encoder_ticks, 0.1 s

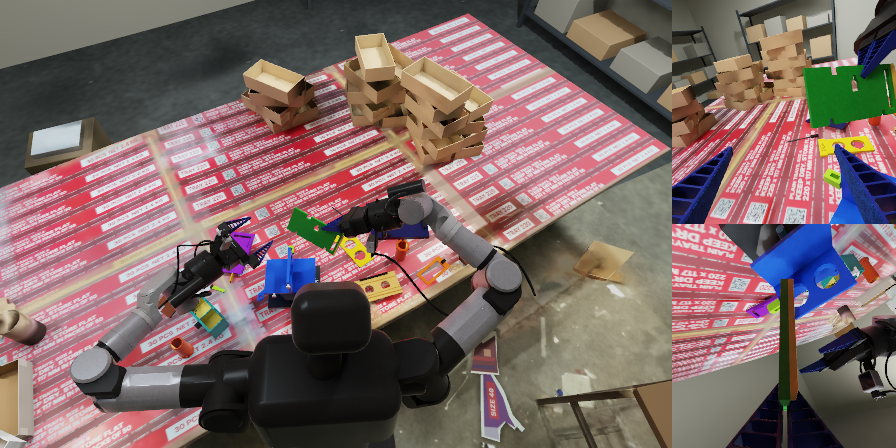R joints -86 -77 55 -99 -139 50 73, 422 -19 261, 13 83 -54, -83 39 41, 6. L joints 11 97 9 -125 32 -18 45, 437 175 250, 65 -76 -3, -75 -63 -20, 100. Camera -200 -37 1220, 55 -1 -83, -6 -100 -3
1070,1173,2679,918,469,2619,2884,6,2171,3153,2152,631,2407,1845,2562,100

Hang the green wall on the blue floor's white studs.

1051,1149,2670,856,479,2612,2897,0,2394,3198,2376,680,2320,1782,2391,101
